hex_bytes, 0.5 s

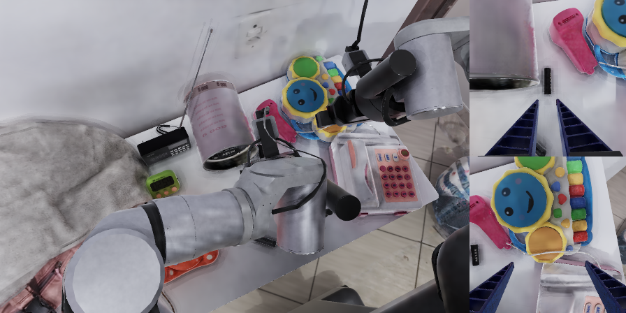R 237 649 341, -10 95 30, 98 3 21, 103. L 70 685 258, -9 82 56, 97 -6 24, 26. Camera 746, 0 93 37, 100 0 0

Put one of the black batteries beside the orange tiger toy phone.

8008008008008008000008188258567FE823802BF7
